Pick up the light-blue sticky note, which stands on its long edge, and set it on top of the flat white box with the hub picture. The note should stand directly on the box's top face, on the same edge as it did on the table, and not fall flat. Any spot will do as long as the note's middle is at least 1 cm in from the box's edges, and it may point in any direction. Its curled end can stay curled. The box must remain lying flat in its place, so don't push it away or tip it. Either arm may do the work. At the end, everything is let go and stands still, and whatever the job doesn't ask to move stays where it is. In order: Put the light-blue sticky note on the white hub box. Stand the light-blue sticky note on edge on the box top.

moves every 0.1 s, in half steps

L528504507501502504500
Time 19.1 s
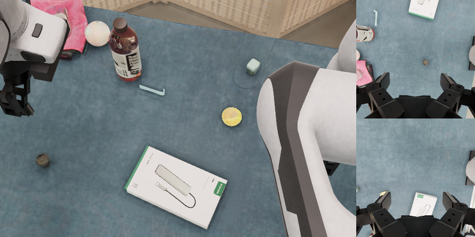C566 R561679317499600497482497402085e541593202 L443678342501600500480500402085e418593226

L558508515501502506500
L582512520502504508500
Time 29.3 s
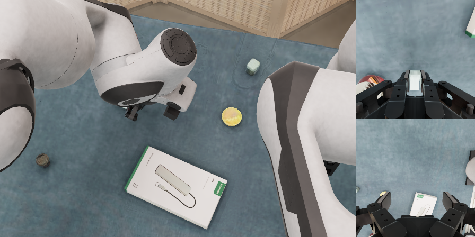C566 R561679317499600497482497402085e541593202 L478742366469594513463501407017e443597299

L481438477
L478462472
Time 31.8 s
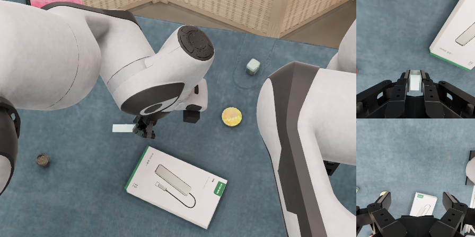C566 R561679317499600497482497402085e541593202 L482734348465594496503497400017e443593290

L533472451507446503490
L532470449507446503490
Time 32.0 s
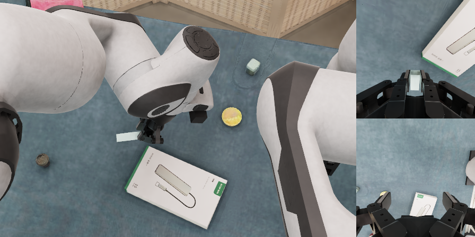C566 R561679317499600497482497402085e541593202 L485734343466594491517497402017e444593289

L532472449507446503490
L532472449507448503490
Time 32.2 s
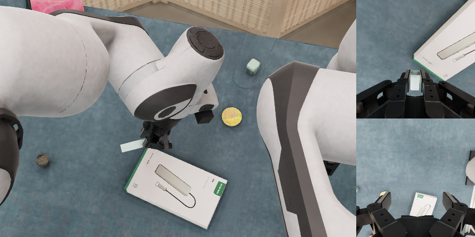C566 R561679317499600497482497402085e541593202 L487733339467594487530497405017e444593289

L530474449507448503490
L530476447507446503490
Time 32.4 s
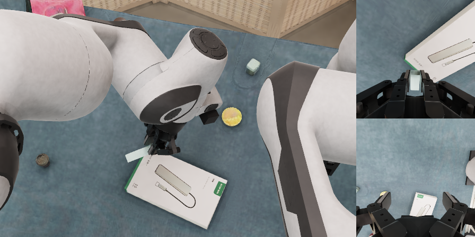C566 R561679317499600497482497402085e541593202 L490733335469593482543497410017e444592288

L530478447507446503490
L528480445507446503490
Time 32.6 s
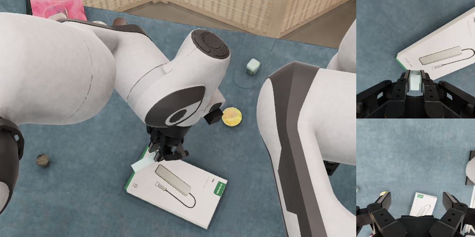C566 R561679317499600497482497402085e541593202 L492732332471593479552497415017e445592287

L527484441507448503490
L523486440507448503490
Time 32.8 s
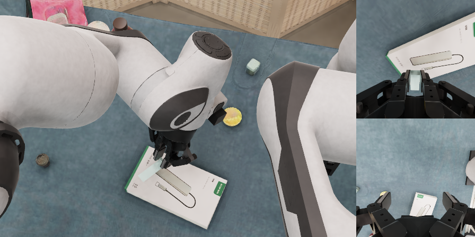C566 R561679317499600497482497402085e541593202 L496732327475593474566497425017e445592286

L520492439507448505490
L521496441507446503490
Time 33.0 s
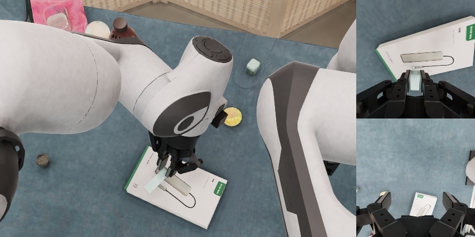C566 R561679317499600497482497402085e541593202 L498733322477593470575497434017e445592286

L519508451509448502490
L514516460509452502490
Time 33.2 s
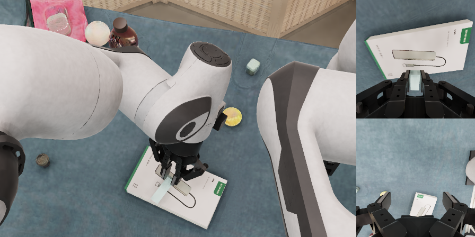C566 R561679317499600497482497402085e541593202 L500734318481593467583498444017e446592285

L507516474509462502490
L503520485508474500490
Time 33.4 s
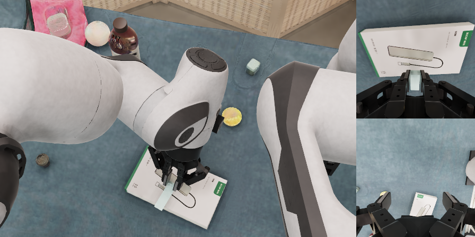C566 R561679317499600497482497402085e541593202 L500735316483593466588498452017e446592285

L503520493508486500490
L503522495506492501490
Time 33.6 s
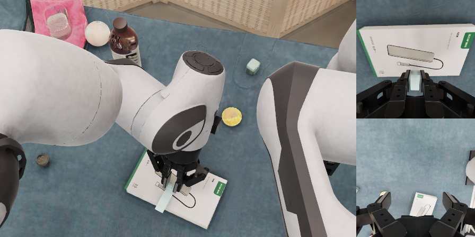C566 R561679317499600497482497402085e541593202 L500736315484593467589499454017e446592285

L504522497506494501490
L505526497504496501490
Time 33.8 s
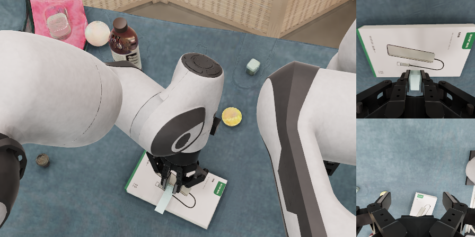C566 R561679317499600497482497402085e541593202 L500737315484593467589499455017e446592285

L508528498
L506530499
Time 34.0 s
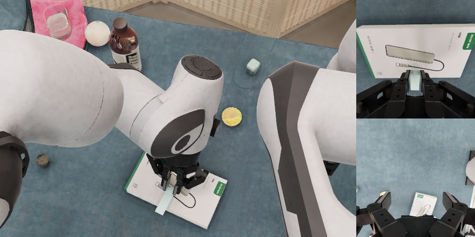C566 R561679317499600497482497402085e541593202 L500738314485593467589499455017e446592286

L506526501
L505520503
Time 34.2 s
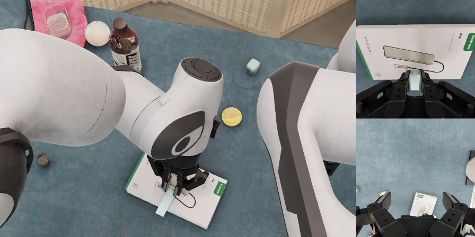C566 R561679317499600497482497402085e541593202 L500740314485593466589499455017e447593287

L505514503
L505510505506498501490
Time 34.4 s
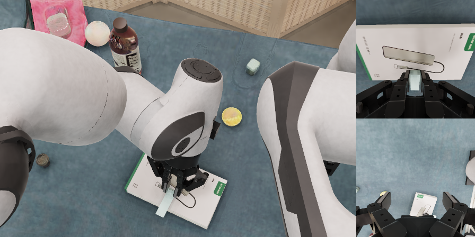C566 R561679317499600497482497402085e541593202 L501740314485593466590498456017e447593287

L506510507506498501490
L503508505
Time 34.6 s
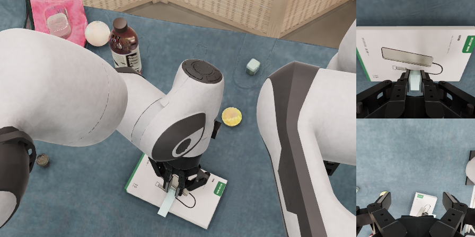C566 R561679317499600497482497402085e541593202 L501740314486593467590499456017e448593287

L499508504
L495506505
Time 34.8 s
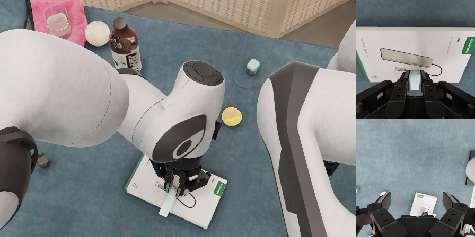C566 R561679317499600497482497402085e541593202 L502741314485594468590499457017e448593287

L495504503
L496502503
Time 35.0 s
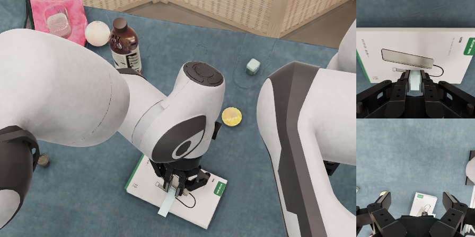C566 R561679317499600497482497402085e541593202 L501741314485594468590500456017e448593288

hold
hold
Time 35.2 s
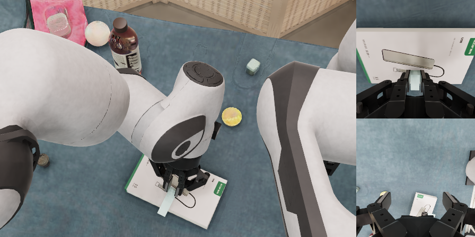C566 R561679317499600497482497402085e541593202 L501742314485594468590500456017e448593288

hold
hold
L500498500500500500523
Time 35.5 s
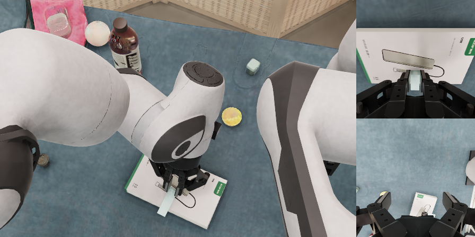C566 R561679317499600497482497402085e541593202 L501742314485594468590500456017e448593288

L500498500500500500523
L500498500500500500523
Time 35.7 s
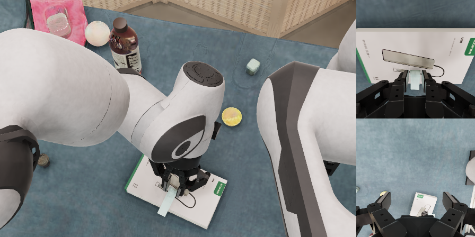C566 R561679317499600497482497402085e541593202 L501742314485594468590500456030e448593288

L500498500500500500516
hold
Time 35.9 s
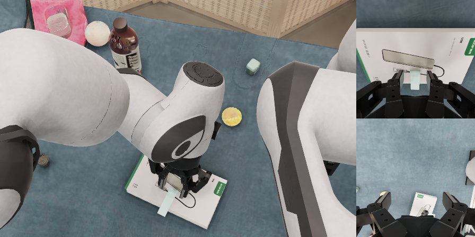C566 R561679317499600497482497402085e541593202 L501742314485594468590500456040e448593288

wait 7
L500466500
L500434500
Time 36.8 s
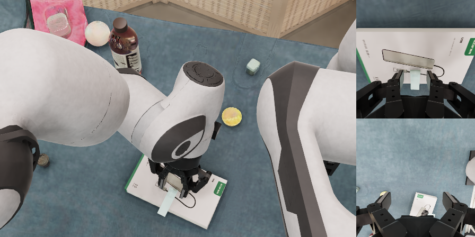C566 R561679317499600497482497402085e541593202 L501741314484594468590500456040e448593287

L499432496499516504506
L498438492500530508506
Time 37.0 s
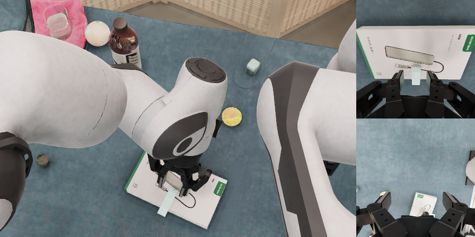C566 R561679317499600497482497402085e541593202 L501737315482593469589502454042e447592285

L498454488498544513512
L499472484497552515506
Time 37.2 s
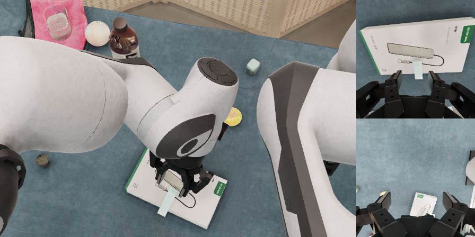C566 R561679317499600497482497402085e541593202 L500734314475593472583505445048e447591283

L501482484495554515512
L501488485495556515506
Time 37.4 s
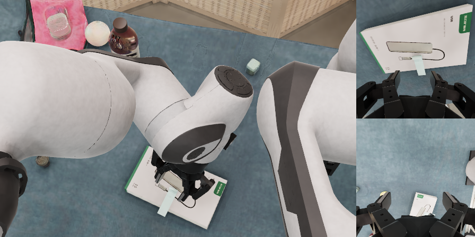C566 R561679317499600497482497402085e541593202 L500733312468592476575509434054e447591282

L504492487493556516511
L504496487491556518506
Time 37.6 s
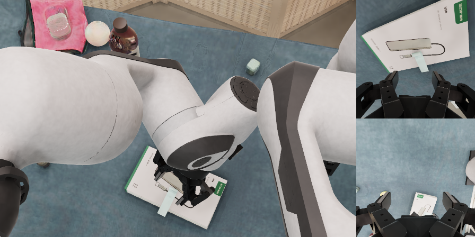C566 R561679317499600497482497402085e541593202 L499732312461590482564512424060e448591281

L506500489491554518511
L508504488491554518507
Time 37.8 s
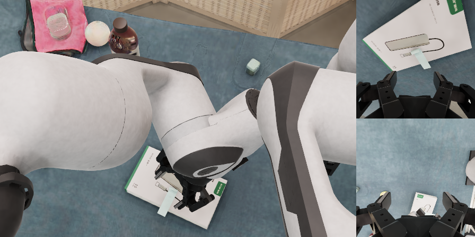C566 R561679317499600497482497402085e541593202 L499731311455588487553515416065e450592281

L508506488489554518512
L506506489490554520506
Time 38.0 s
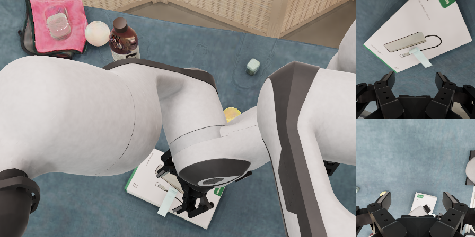C566 R561679317499600497482497402085e541593202 L498732310450586493540516410071e451592281

L506506489490554520509
L508508488490554520500
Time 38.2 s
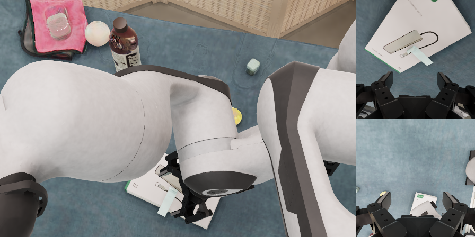C566 R561679317499600497482497402085e541593202 L498732309445584500527518405076e453593282

L508508488492554520500
L506510489492554520500
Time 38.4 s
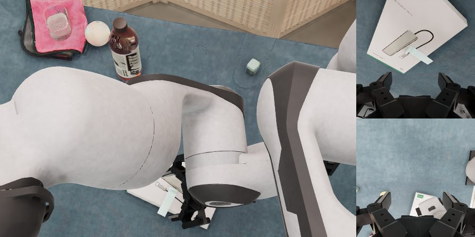C566 R561679317499600497482497402085e541593202 L498732308442581508513518402078e455594282

L504512491492554522500
L505512493492554522500
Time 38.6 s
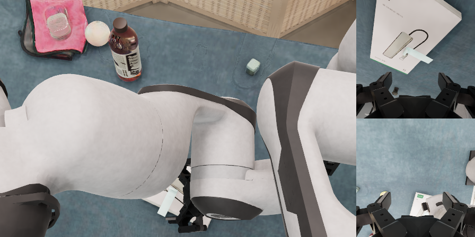C566 R561679317499600497482497402085e541593202 L498733308440579516498518402078e457595281

L503514495490554522500
L503516495490552522500
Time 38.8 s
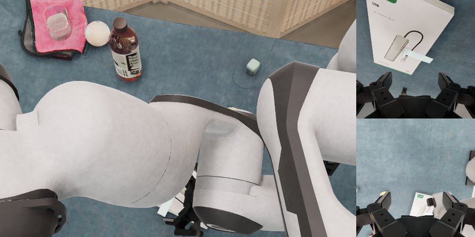C566 R561679317499600497482497402085e541593202 L499734308440576524484517403078e458595281

L502516498493552524500
L500518498493552524500
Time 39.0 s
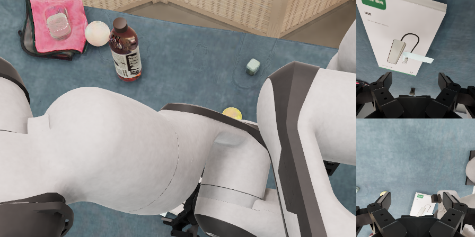C566 R561679317499600497482497402085e541593202 L499734308440574531471516406078e460596281

L497514496494538520500
L495510495495522513500
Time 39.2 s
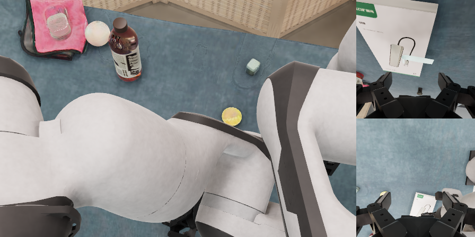C566 R561679317499600497482497402085e541593202 L500735308441572536462515409078e461597281

L493506497494510509500
L492502502495506507500
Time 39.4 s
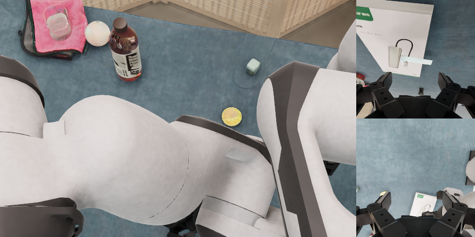C566 R561679317499600497482497402085e541593202 L500736307441571537459514410078e462597281

L492500502495504507500
L492500502495504507500
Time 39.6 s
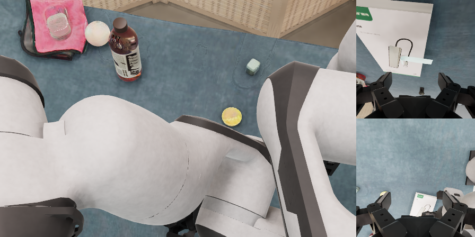C566 R561679317499600497482497402085e541593202 L499736307440571538458513410078e462597281

L494500501497502505500
hold
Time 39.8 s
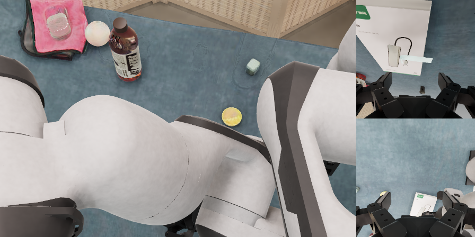C566 R561679317499600497482497402085e541593202 L499736307440570538457512410078e462597281

hold
hold
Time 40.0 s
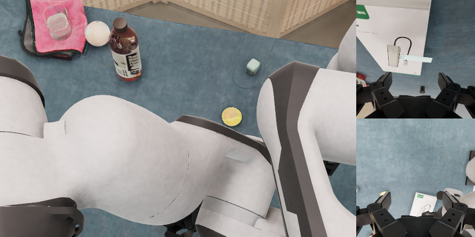C566 R561679317499600497482497402085e541593202 L499736307440570538457511410078e462597281

hold
hold
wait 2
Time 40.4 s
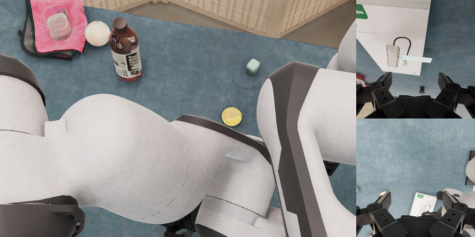C566 R561679317499600497482497402085e541593202 L499736307439570537457511410078e462597282

hold
hold
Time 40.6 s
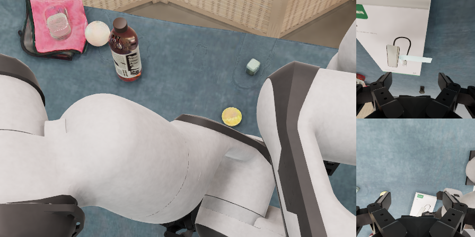C566 R561679317499600497482497402085e541593202 L499736307439570537457511410078e462597282

L502514502
L501524504
L499532504
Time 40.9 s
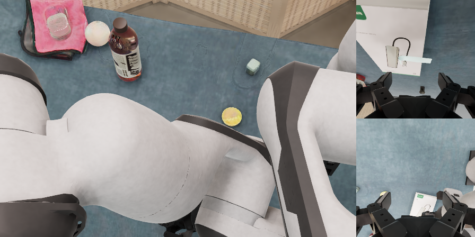C566 R561679317499600497482497402085e541593202 L498737307439570537457510410078e463598282

L499536506500496500500
L501536506
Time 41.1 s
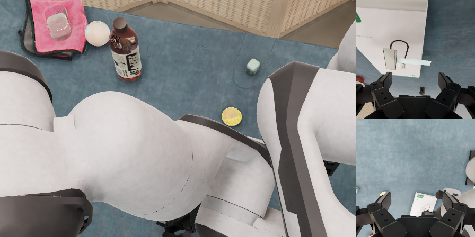C566 R561679317499600497482497402085e541593202 L498739307438570537457509410078e464599284

L504534507501494496500
L504530507503496495500
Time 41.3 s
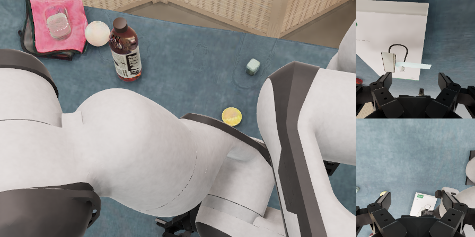C566 R561679317499600497482497402085e541593202 L497741308438570536457509410078e465600285

L504528507503496495500
L504524507503496495500
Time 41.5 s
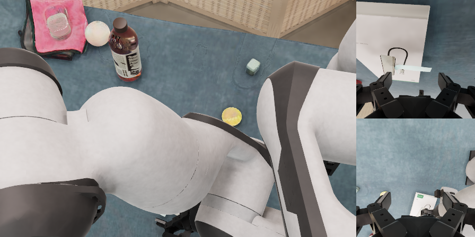C566 R561679317499600497482497402085e541593202 L497742308438570536458509410078e466601286

L503518505503496495500
L505514505
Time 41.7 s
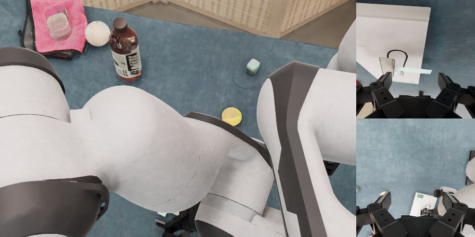C566 R561679317499600497482497402085e541593202 L497743308438570536458509410078e466602286

L505510505
L507508505
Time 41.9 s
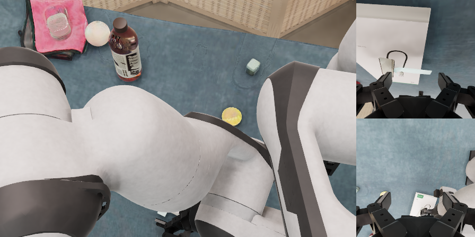C566 R561679317499600497482497402085e541593202 L497743308438570536458509410078e466602287

L505508505
L505508505
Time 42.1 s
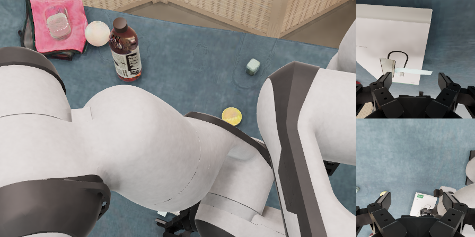C566 R561679317499600497482497402085e541593202 L497743308438570536459510409078e466602287

L505506503
L502504502
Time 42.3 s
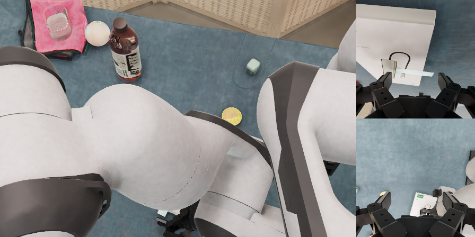C566 R561679317499600497482497402085e541593202 L498744309439570536459510409078e467602287

hold
hold
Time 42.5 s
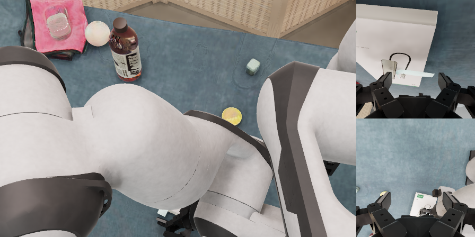C566 R561679317499600497482497402085e541593202 L498744309439571536460511409078e467602287

hold
hold
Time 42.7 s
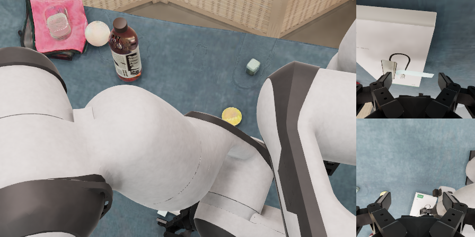C566 R561679317499600497482497402085e541593202 L498744309439570536460511409078e467602287

hold
hold
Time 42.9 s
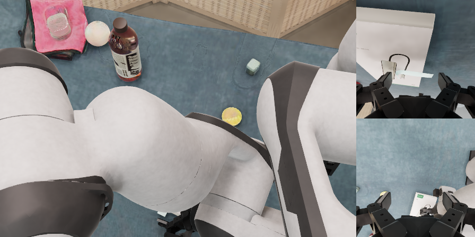C566 R561679317499600497482497402085e541593202 L498744308439570536459511409078e467602287

hold
hold
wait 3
